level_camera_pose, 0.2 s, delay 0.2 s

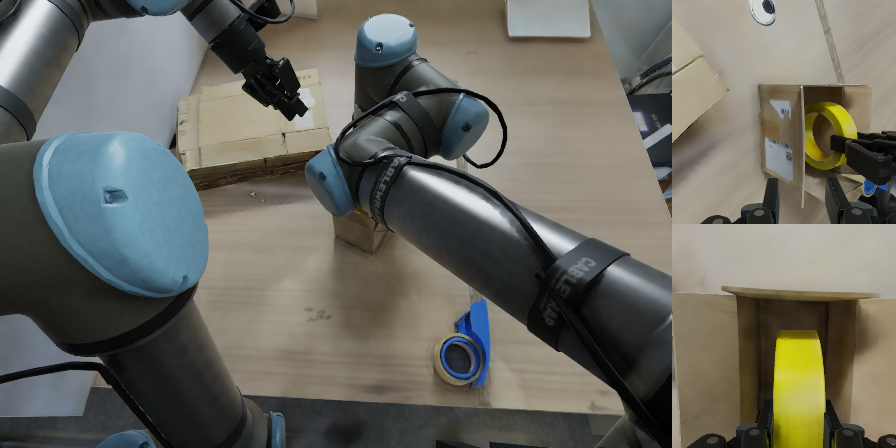R 38 630 408, 0 100 0, 88 0 -48, 32. L -106 541 507, 57 76 -31, 67 -65 -37, 34. Camera 788, -5 89 44, 100 5 0
R510657352500600500588500452032 L474635377557576469567435463034

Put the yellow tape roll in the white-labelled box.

R510671352500600500588500452000 L474635377556576469567435463035
